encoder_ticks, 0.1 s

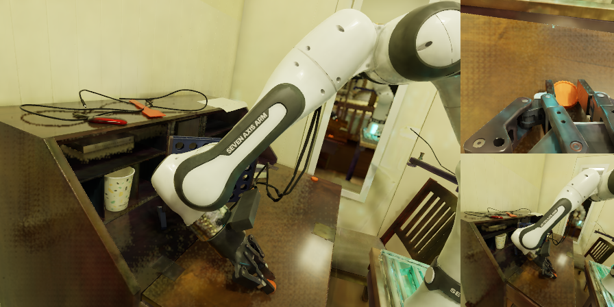R joints 9 39 7 -107 0 93 7, 371 126 3, -77 -16 -62, -19 98 -1, 30. Camera 332 594 439, 33 -89 -33, -91 -40 15
2156,2489,2129,834,2047,3108,2133,30

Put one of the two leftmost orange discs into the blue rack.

2146,2383,2130,754,2077,3144,2153,0
